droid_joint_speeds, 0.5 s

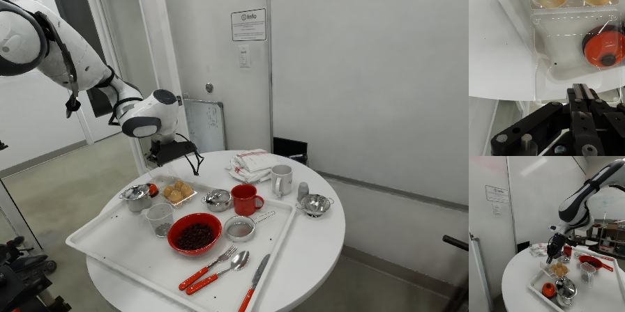R joints 10 50 5 -89 46 148 -98, 706 243 140, 15 49 -86, -96 29 0, 0. Camera 149 -517 598, 72 52 -46, 54 -84 -9

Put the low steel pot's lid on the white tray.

[-0.05, -0.24, -0.05, -0.17, -0.06, -0.10, 0.06, 1.00]
